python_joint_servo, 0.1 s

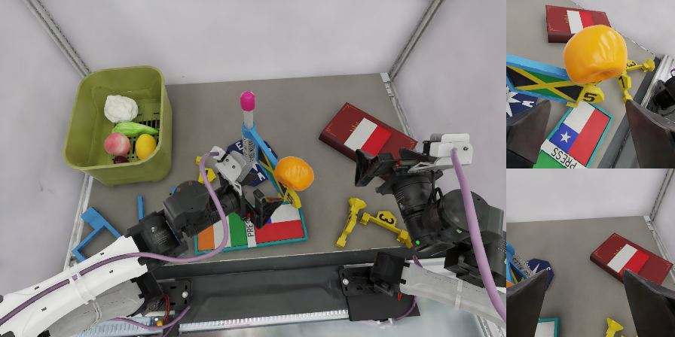R joints 59 30 51 -25 59 7, 214 -241 357, 100 0 -6, -1 -100 -7, 89. L joints -57 58 41 7 1 -14, 194 -7 264, 52 -83 -17, -80 -55 25, 89. Camera -33 32 816, 45 -3 -89, -7 -100 -1
right.servo_j([1.021, 0.529, 0.889, -0.429, 1.022, 0.119])
right.gripper.move(0.089)
left.servo_j([-0.997, 1.011, 0.713, 0.127, 0.016, -0.242])
left.gripper.move(0.089)

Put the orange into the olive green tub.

left.servo_j([-1.008, 1.008, 0.713, 0.159, 0.018, -0.250])
